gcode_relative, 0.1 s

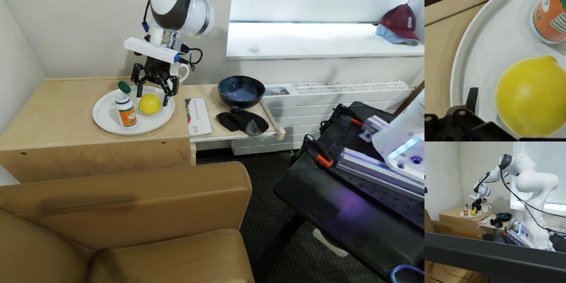R 626 370 88, -10 42 -90, 87 48 13, 88. Camera 103 629 498, 47 -50 -72, -69 -72 5

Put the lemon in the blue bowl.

G91 G1 X-0.2 Y1.3 Z-2.8 A0.0 B0.0 C0.0 S88.6
